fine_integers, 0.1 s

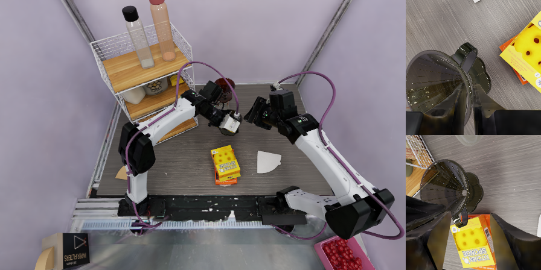R 310 -173 242, 73 24 -65, -9 -90 -43, 50. L 308 -78 188, -13 -72 -68, -78 50 -37, 7. Camera -112 15 855, 49 2 -87, -1 -100 -3
30984,-17294,24243,-25292,3575,-10625,5007,30770,-7804,18823,10439,-22988,9000,709

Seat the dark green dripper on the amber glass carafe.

30984,-17294,24243,-25292,3567,-10648,4980,30710,-9027,20718,9529,-23042,9454,0
